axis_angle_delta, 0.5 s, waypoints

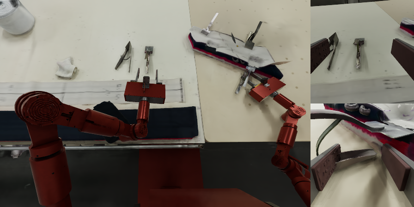R 644 -430 12, 83 47 -28, 50 -87 2, 52. L 564 175 175, 95 -3 -31, -5 -100 -6, 80. Camera 234 136 716, 30 0 -95, 1 -100 0

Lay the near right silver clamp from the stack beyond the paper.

right position: -0.4 0.6 0.0; rotation: 0.37 0.72 0.59 0.6; gripper: 5.7
left position: 0.2 0.5 -0.1; rotation: 0.36 0.08 0.93 0.8; gripper: 8.0
